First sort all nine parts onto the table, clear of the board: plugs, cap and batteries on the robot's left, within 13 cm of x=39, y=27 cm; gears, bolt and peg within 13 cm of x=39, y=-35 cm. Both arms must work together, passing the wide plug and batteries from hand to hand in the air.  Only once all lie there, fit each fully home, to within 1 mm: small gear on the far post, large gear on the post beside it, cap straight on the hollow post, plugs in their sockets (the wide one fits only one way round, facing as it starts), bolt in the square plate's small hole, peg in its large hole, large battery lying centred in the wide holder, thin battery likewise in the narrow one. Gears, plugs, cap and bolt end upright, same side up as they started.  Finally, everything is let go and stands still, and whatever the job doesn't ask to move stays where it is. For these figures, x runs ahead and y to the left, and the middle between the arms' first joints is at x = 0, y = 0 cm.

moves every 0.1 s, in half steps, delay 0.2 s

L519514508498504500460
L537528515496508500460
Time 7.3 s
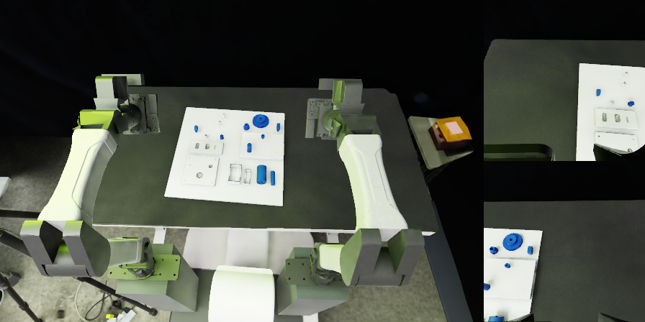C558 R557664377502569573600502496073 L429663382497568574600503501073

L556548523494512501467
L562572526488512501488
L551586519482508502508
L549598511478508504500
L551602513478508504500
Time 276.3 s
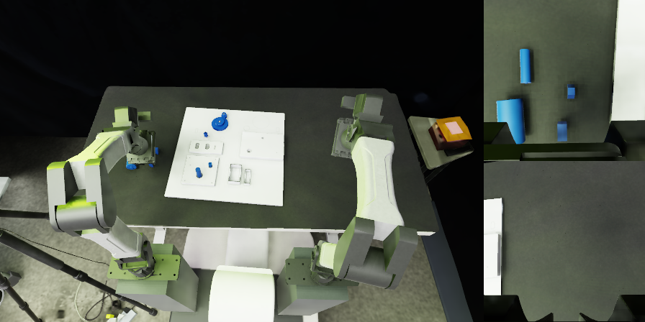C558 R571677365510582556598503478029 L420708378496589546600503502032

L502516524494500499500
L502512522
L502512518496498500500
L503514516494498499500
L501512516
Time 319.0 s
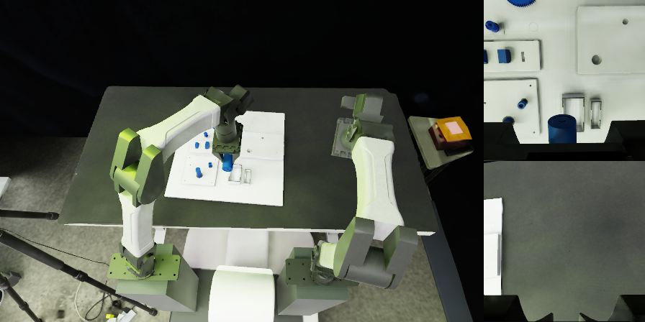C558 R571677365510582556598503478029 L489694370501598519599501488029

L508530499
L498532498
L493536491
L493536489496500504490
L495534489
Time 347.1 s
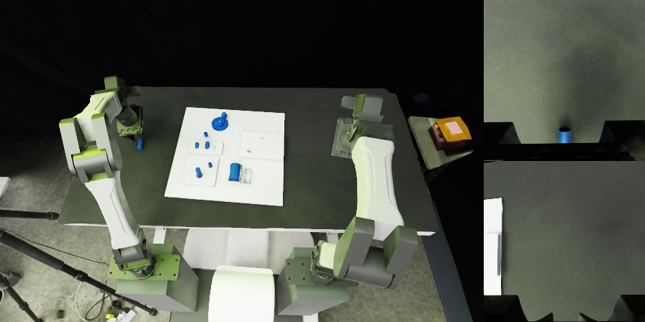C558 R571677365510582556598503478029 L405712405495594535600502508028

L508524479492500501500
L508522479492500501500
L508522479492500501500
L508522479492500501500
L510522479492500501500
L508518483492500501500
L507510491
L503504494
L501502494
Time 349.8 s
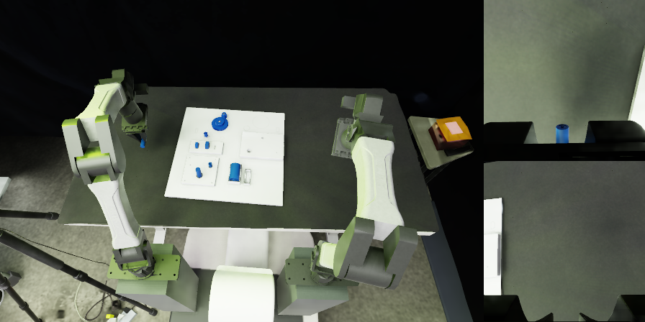C558 R571677365510582556598503478029 L417702398498597523600502502012

L576462477508498501490
L551464489510496501490
L551464489512496501490
L560462485512496501490
L570460482512498501490
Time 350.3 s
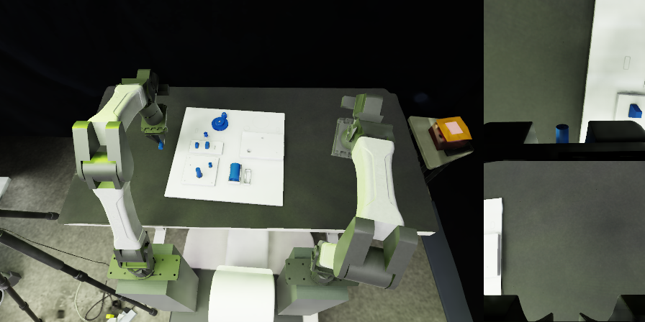C558 R571677365510582556598503478029 L432700392499598521600502499012

L557460493514498499490
L557462491512498499490
L559464487512498499490
L570464482510498499490
L557462487510498497490
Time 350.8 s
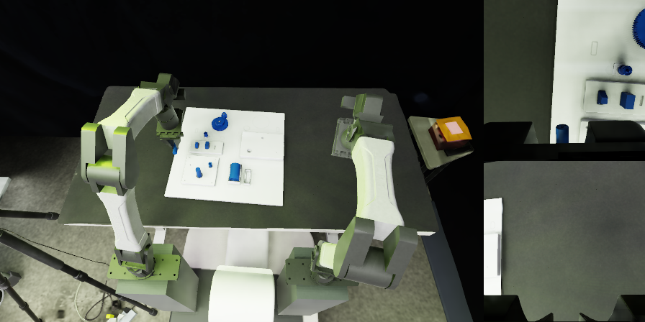C558 R571677365510582556598503478029 L445700388498598521600503498012

L557462487510496497490
L562464486510496497490
L572464480510498499490
L560464485510498497490
L559464487511498495490
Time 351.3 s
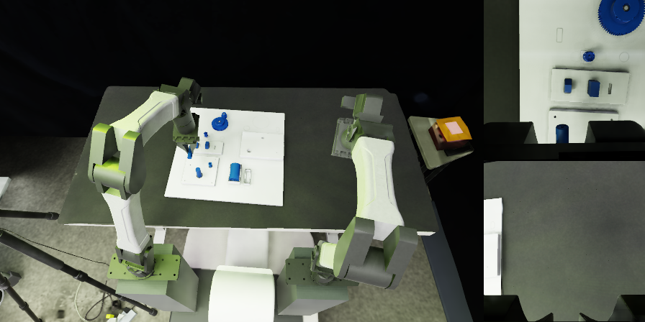C558 R571677365510582556598503478029 L459700382498598519600503495012

L563464488511496495490
L572464486510496497490
L563464494511498495490
L568462500513498493490
L574464503513496493490
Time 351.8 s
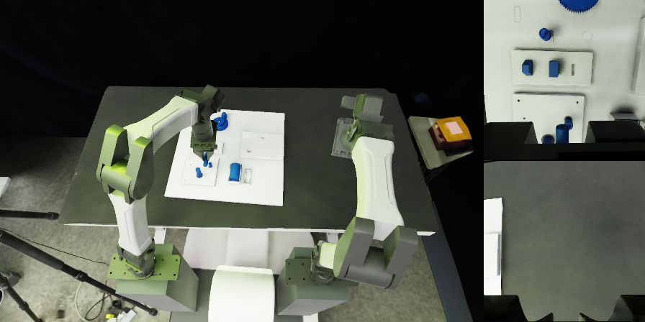C558 R571677365510582556598503478029 L472700374497598517600504492012

L584468500511496493490
L570474502509498495490
L570480500507498495490
L574480499507498495490
L587478496507498495490
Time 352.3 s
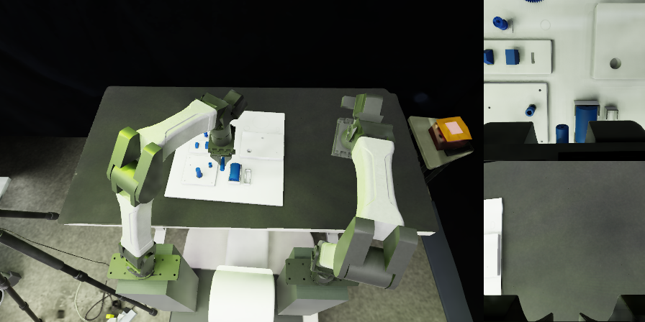C558 R571677365510582556598503478029 L485698370498598518600504491012

L572478499507498493490
L564496502507498493490
L554510505507498493490
L553518509507498495490
L549512509507498493490
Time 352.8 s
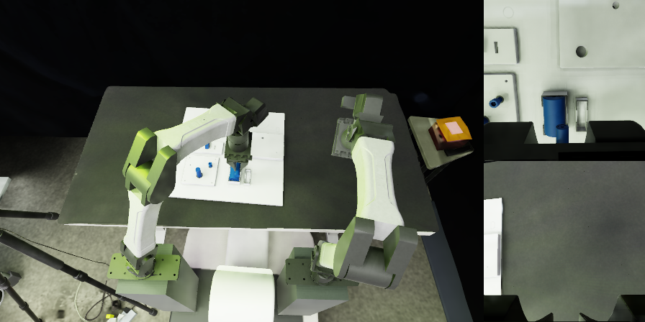C558 R571677365510582556598503478029 L496700366498599517599504490012

L539510512507498493490
L528508519507498493490
L520510518507498495490
L515514513505500494490
L513514509
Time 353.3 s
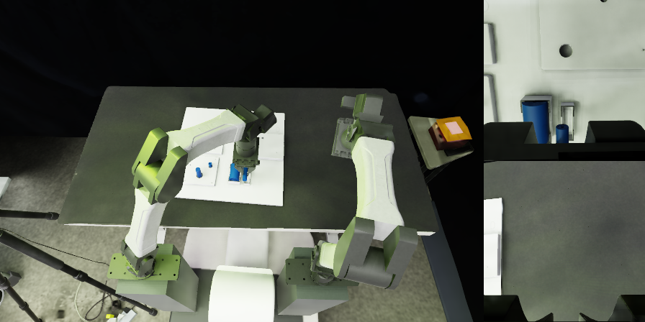C558 R571677365510582556598503478029 L501705365499598518599503490012

L510514505
L509512507
L509514507
L509512507
L508508505
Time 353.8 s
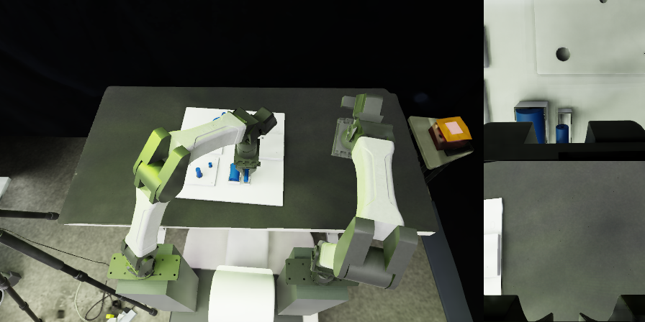C558 R571677365510582556598503478029 L502708366500598519599502490012

L510502505
L509500507
L509498507
L509498507
L508498505
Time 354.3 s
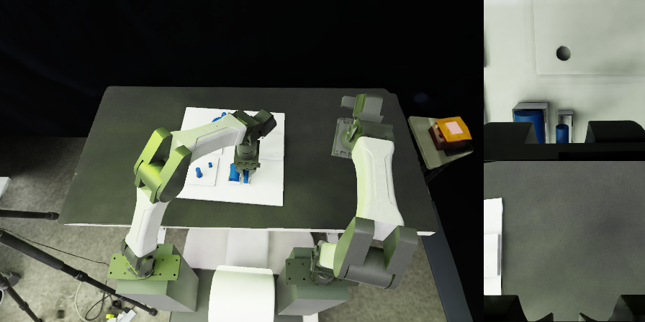C558 R571677365510582556598503478029 L502709366500598519599502490012

L506498505
L506498503
L506498503
L506496503
L504496502
L504496502
L504496504
L504496504
L504496504
L502496504
L504494504
L504494504
L502496502
hold
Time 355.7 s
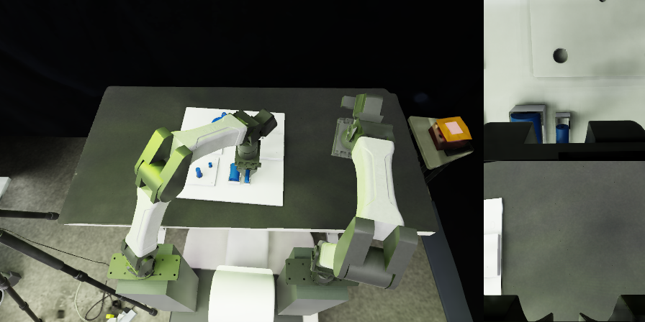C558 R571677365510582556598503478029 L503709367501598519599501490012

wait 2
L498502500
L500504500
L498508498
L498510498498500502490
L496512496
L494514495
L494512495
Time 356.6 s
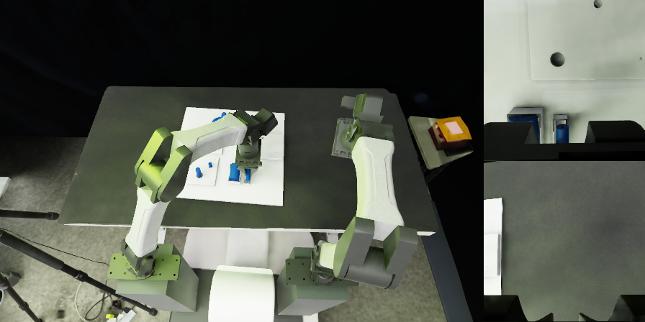C558 R571677365510582556598503478029 L503709367501598520599501490012

L494512495496500504490
L494512495
L494512495
L494506499
L492504503498498502490
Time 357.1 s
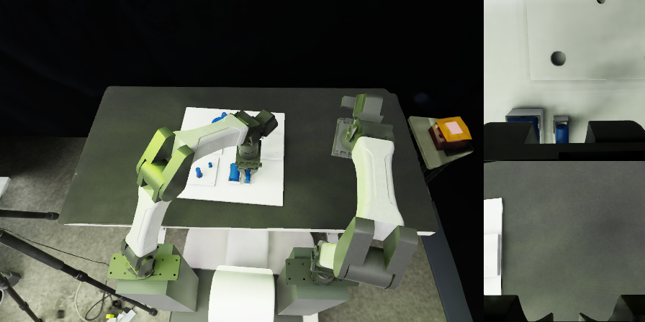C558 R571677365510582556598503478029 L503710367500598519599502490012

L493506505
L493506505
L495506506
L495506508
L495506508
L495506506
L498504504
L498504504
L498502504
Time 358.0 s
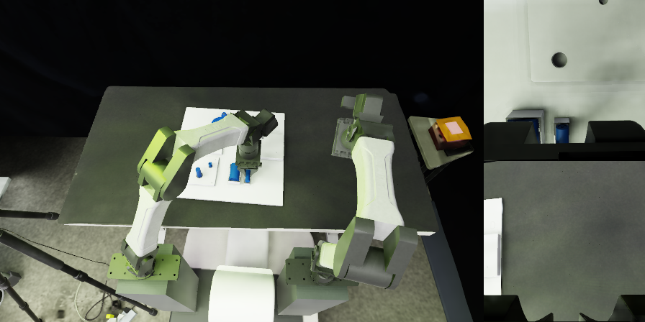C558 R571677365510582556598503478029 L503711368500598519600502490012

hold
hold
hold
hold
L500500498504500500490
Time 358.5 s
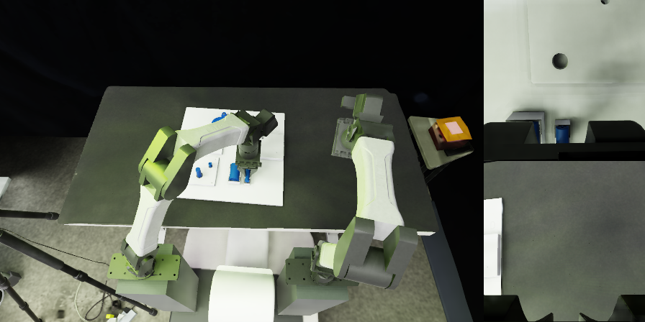C558 R571677365510582556598503478029 L503711368499598518599503490012

L502502496508502499490
L500502496512502499490
L501504494514500499490
L498496496518500500490
L498496498520500500490
L498496498520500500490
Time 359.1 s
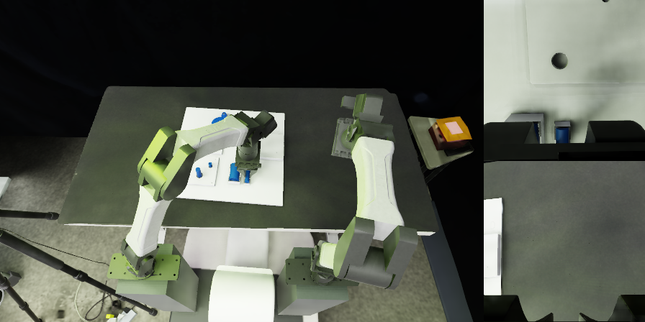C558 R571677365510582556598503478029 L503713368500598520599502489012

L498498498520498500490
L498498498516498499490
L498500498512498501490
L498500498510498501490
L498500498510498501490
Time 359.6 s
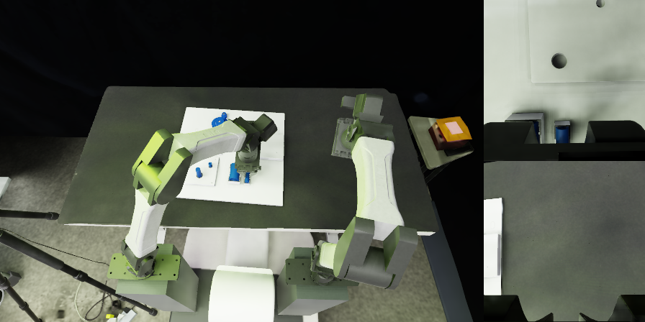C558 R571677365510582556598503478029 L503712368501596527599502489012

L498500498510498501490
L498500498508498501490
L498500498508498501490
L498500498508498499490
L498500498508498499490
L498500498508498501490
L498500498508498501490
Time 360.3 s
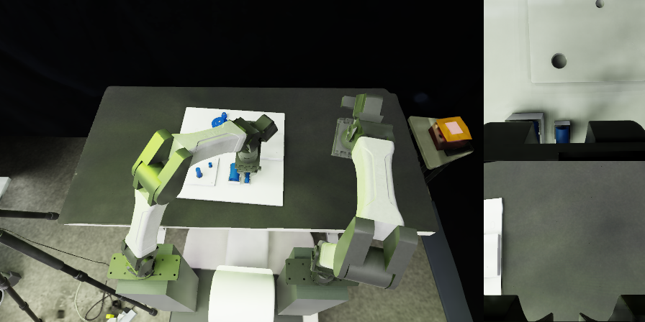C558 R571677365510582556598503478029 L503712368501596528599502489012

L498500498508498501490
L498500498508498501517
L498500498508498501517
L498500498508498501516
L489502491
L491498489
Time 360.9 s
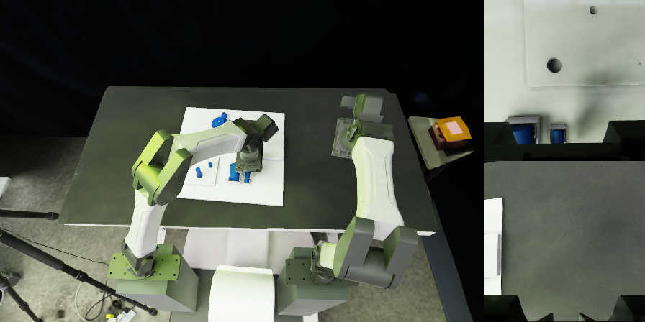C558 R571677365510582556598503478029 L504713369502595530599501489029

L497492492
L500486498
L502486500
L504478504501500492500
L504474504499502492500
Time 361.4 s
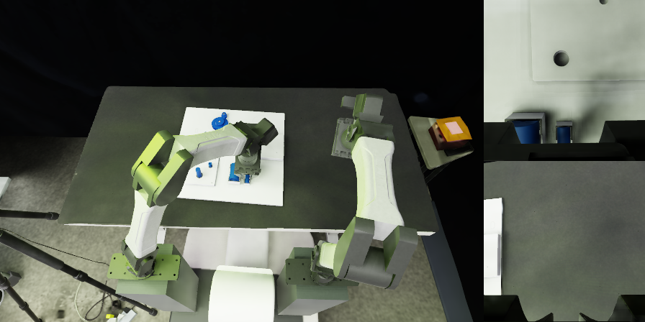C558 R571677365510582556598503478029 L502713367500595531599504490028

L504470502501502490500
L504466498503502488500
L504462498505502486500
L502464498505502486500
L496466502497502494500
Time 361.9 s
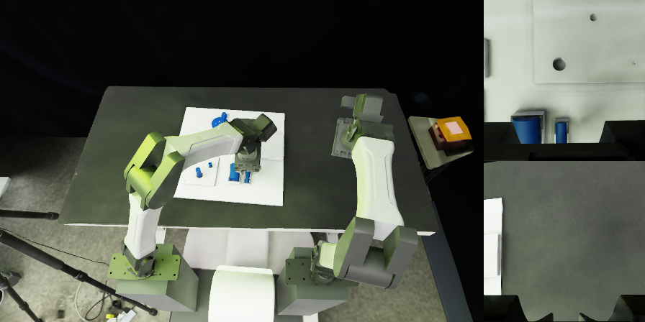C558 R571677365510582556598503478029 L503707368505593536599499490028

L489464507488502499500
L477466532480502502500
L480464564480502498500
L486486563482504498500
L485522549478506502473
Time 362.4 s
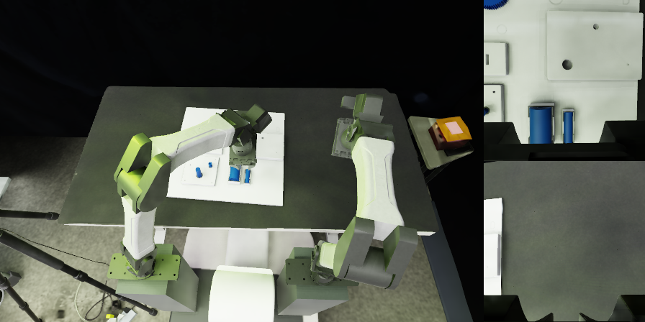C558 R571677365510582556598503478029 L499696371505595532600497493028

L487540535476510504473
L493540533478510504487
L491534531482508502500
L493528528486506501500
L498530518486506499500
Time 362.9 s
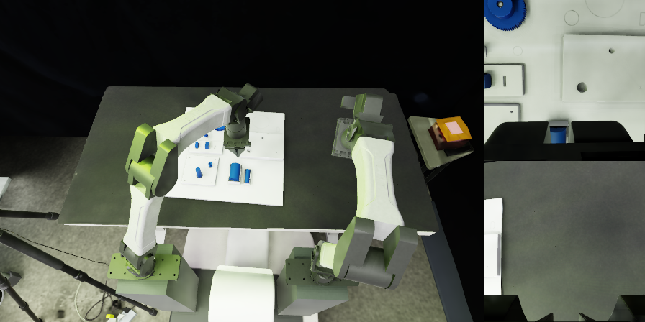C558 R571677365510582556598503478029 L494698380502597523600500492000

L503534512486506499500
L503540508486504501500
L501542506488504501500
L501540508488504501500
L501538508488504499500
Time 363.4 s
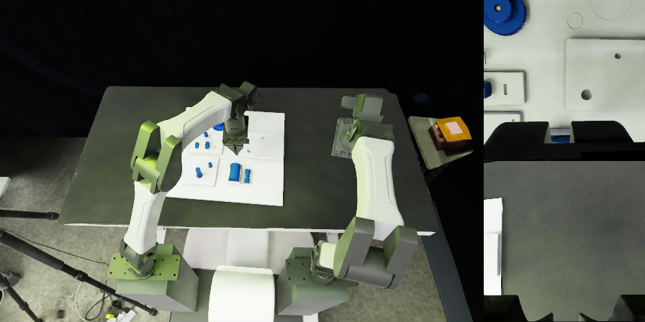C558 R571677365510582556598503478029 L494700381502598520600500491000

L501536508488502499500
L501532508490502499500
L503528508492502499500
L503526506492504499500
L503526506492504499500
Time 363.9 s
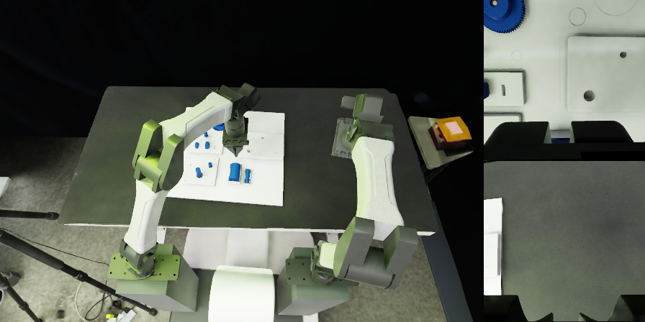C558 R571677365510582556598503478029 L494702381501598519600500491000

L503526506492502499500
L503522506492502499500
L501510506
hold
L500496500
hold
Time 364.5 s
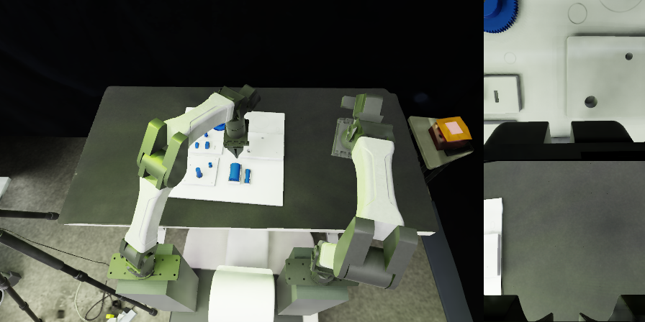C558 R571677365510582556598503478029 L494705383502599515600499490000

hold
hold
hold
hold
L502508496
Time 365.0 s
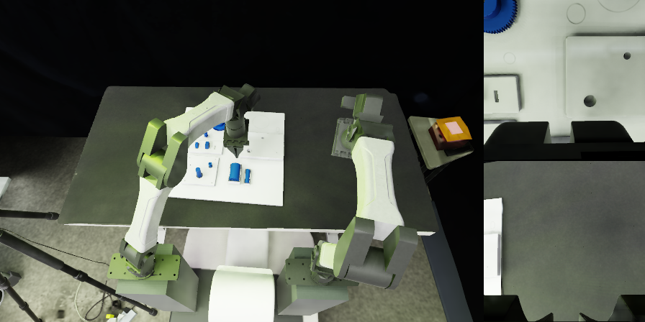C558 R571677365510582556598503478029 L494705382502599515599499490000

L503516494498502502500
L501526492496502504500
L501534490493502505500
L501530490494500503500
L499530490496500504500
L501526490496500504500
L499526490496500504500
L497530486493500505500
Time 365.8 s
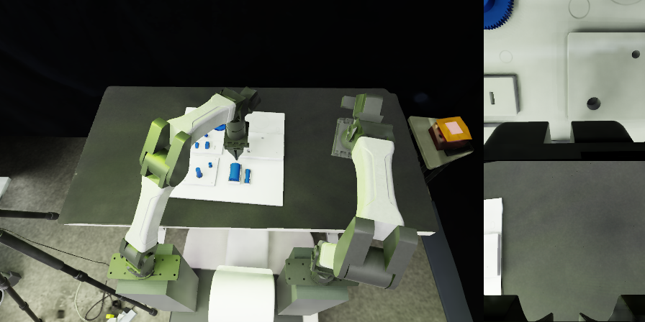C558 R571677365510582556598503478029 L494708382501599513599501490000

L499528486494500503500
L499524484496500504500
L498522482
L498520482
L496518480
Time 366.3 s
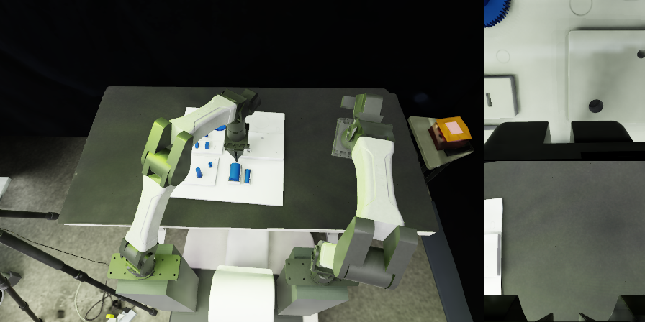C558 R571677365510582556598503478029 L494710382500599511599501490000

L498514482
L500512482
L502510482
L501510484
L501510484
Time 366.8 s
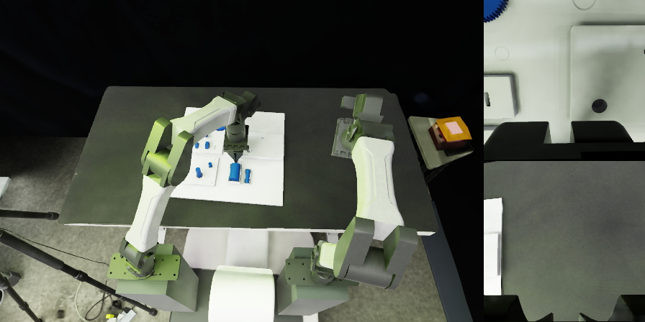C558 R571677365510582556598503478029 L493712381499599510599502490000

L501508484
L501508484
L501502488
L501496492
L501496492
L501496492
L501496494
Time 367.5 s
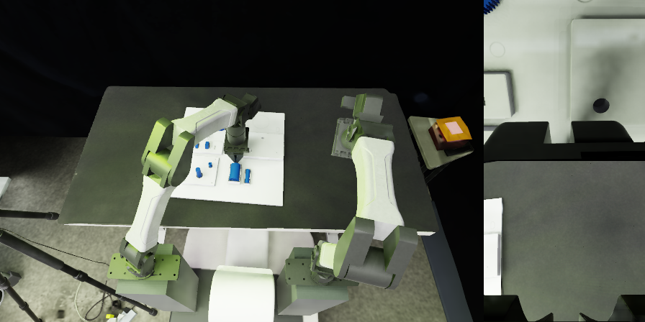C558 R571677365510582556598503478029 L493713380499599510599502490000

L501496494
L501496494
L501496494
L502496496
L502496496
L502496496
L502498496
L502498496
L502498496
L502498496500502500500
L502496498502502502500
L502496498504502504500
L502496498506500505500
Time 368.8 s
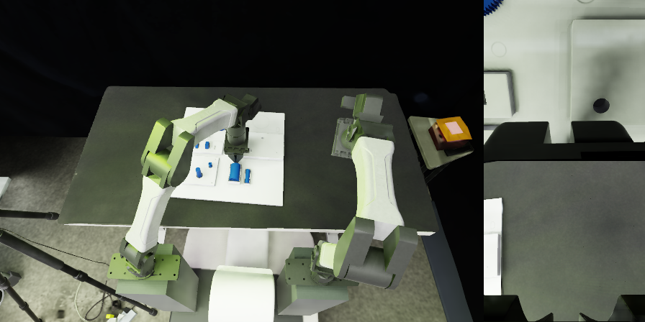C558 R571677365510582556598503478029 L493713380498599511599503490000

L502496498506500505500
L502496498506500505500
hold
L502496498506500503500
hold
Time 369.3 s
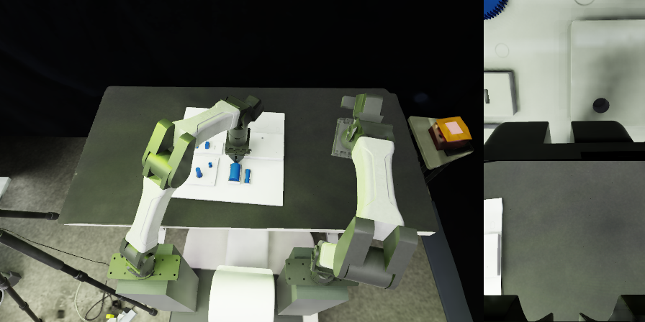C558 R571677365510582556598503478029 L493713380494599515599508490000

hold
hold
hold
hold
hold
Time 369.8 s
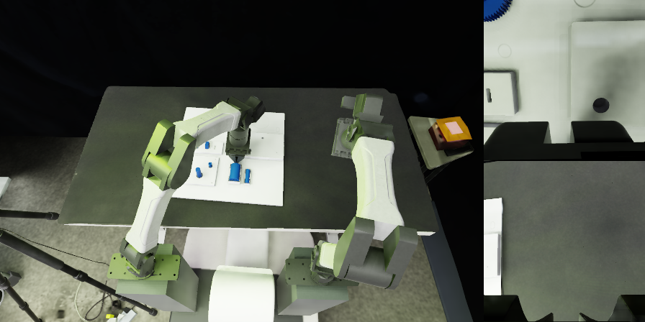C558 R571677365510582556598503478029 L493713380493598517599509490000

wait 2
L499498506502498498500
L499500516504496498500
L500490522507496495500
L502478526511496493500
L503458528515496489500
L507436533519496486500
L509410529521504486500
L508396525521512488500
L482392520523522490530
L461386527529532487530
L438398518531536489523
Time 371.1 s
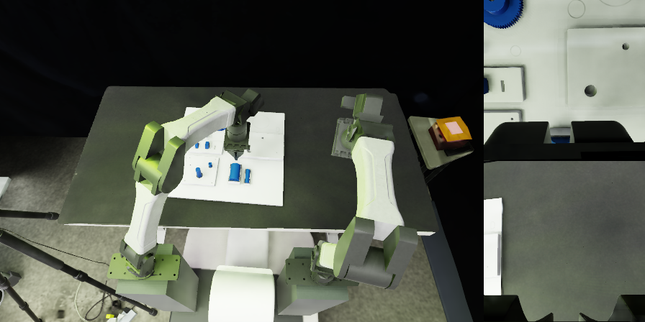C558 R571677365510582556598503478029 L494700379500597523599504486007

L421424513529536491500
L421454511522532496500
L417476506520534500500
L423484507520534500500
L429486508520532500500
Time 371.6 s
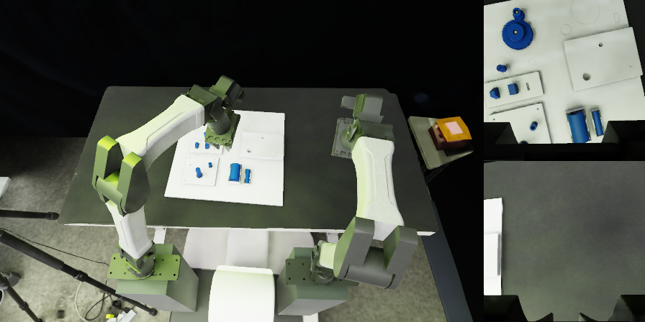C558 R571677365510582556598503478029 L482684376515592535594498465030

L439486512520530498500
L449490513518528498500
L455494514516524499500
L462494519516520499500
L468494521516516499500
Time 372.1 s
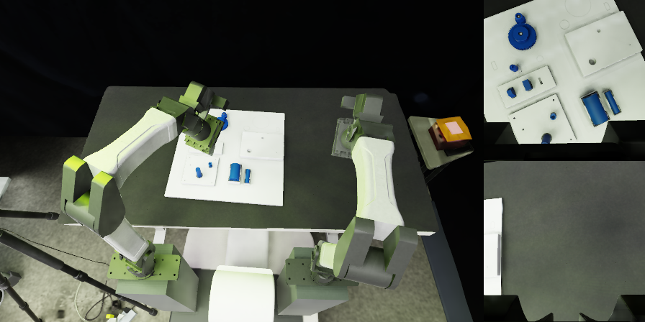C558 R571677365510582556598503478029 L471683372525589539586499448030

L470492521516514499500
L472492522514514499500
L472492524514514499500
L474494526514512499500
L474494524514510499500
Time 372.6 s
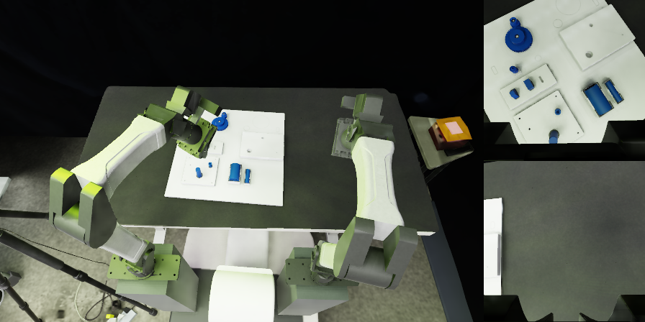C558 R571677365510582556598503478029 L468683371531586540579499439030

L478494524512506499500
L482492526512502501500
L485492529510500501500
L486494527510498503500
L486494527508498503500
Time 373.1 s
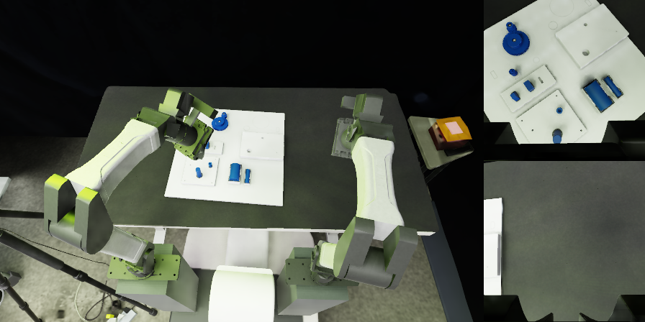C558 R571677365510582556598503478029 L466683370535585540576500435030

L485494529508496503500
L486494523508496503500
L492494519506498503500
L495498512
L495498510
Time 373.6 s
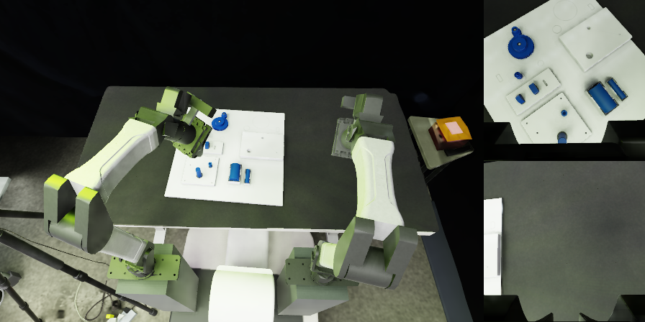C558 R571677365510582556598503478029 L465682372535584542576502435030

L497498508
L497498508
L499498506
L501498506
L502498504
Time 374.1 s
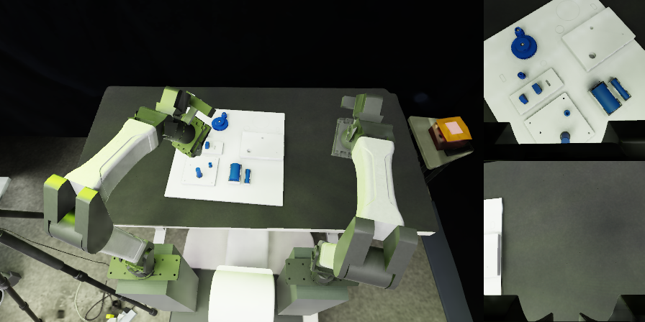C558 R571677365510582556598503478029 L464682373533584543576503435030

L504498504
L502498502
hold
hold
hold
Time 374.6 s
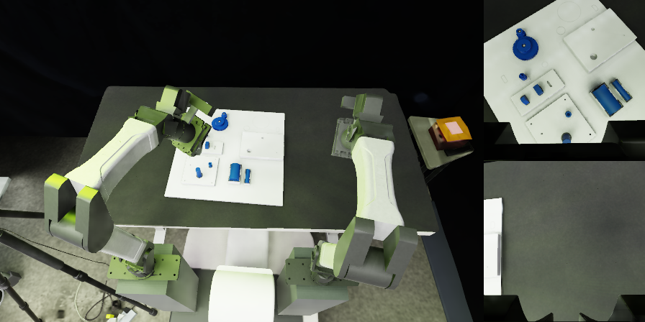C558 R571677365510582556598503478029 L464682374533584544576503435030

hold
hold
hold
hold
hold
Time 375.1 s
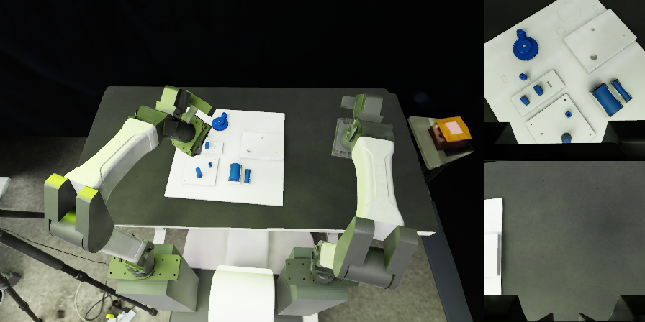C558 R571677365510582556598503478029 L465682374533584544576504435030

hold
hold
hold
hold
hold
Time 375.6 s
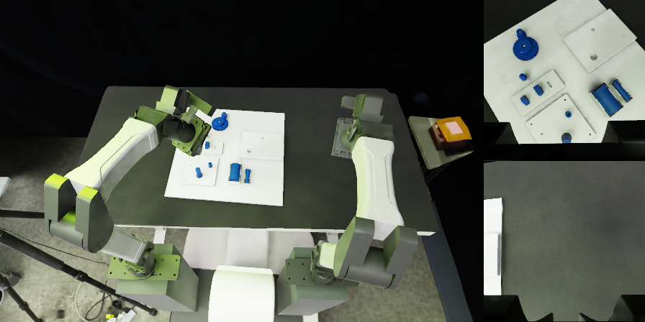C558 R571677365510582556598503478029 L465682374533584544576504435030

done
